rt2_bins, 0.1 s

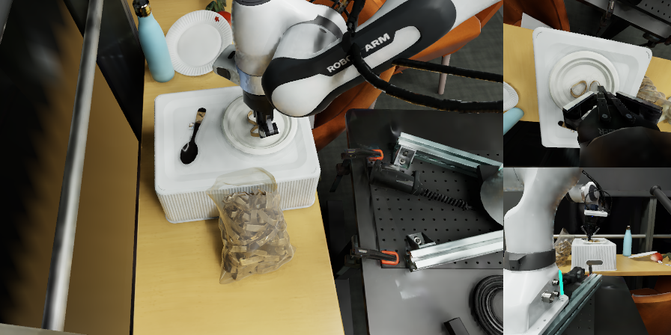R 573 -87 182, -5 5 -100, -33 94 7, 3. Camera 568 359 879, 3 -45 -89, -100 -6 -1

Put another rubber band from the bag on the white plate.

0 128 128 128 128 128 128 215
